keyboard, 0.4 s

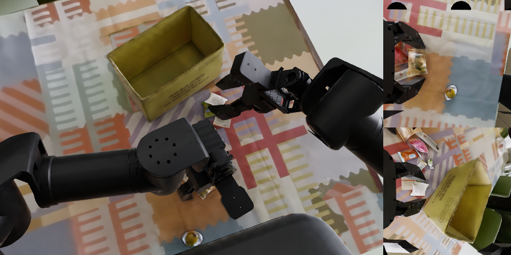R 65 745 296, -59 78 21, 32 -1 95, 58. L 37 788 83, 4 100 -8, -87 -1 -49, 87. Camera 793, 0 96 28, 100 0 0

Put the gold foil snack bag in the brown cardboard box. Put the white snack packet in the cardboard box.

R> a2 f9 x8 L> f1 x8
